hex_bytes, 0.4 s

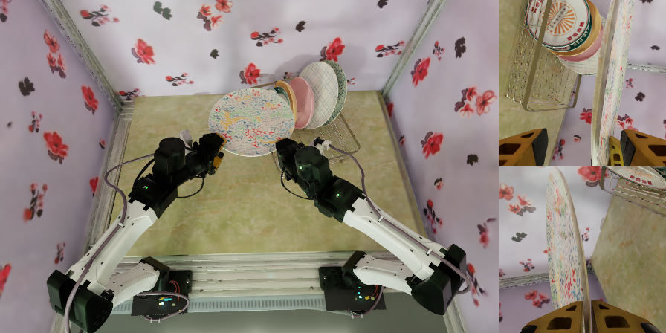R 72 678 428, -40 33 86, 21 94 -27, 4. L -90 682 422, 63 36 69, 23 -93 27, 51. Camera 982, -1 88 47, 100 2 0

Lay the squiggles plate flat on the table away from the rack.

800800800800800800FFF7FB7F9839800800800764
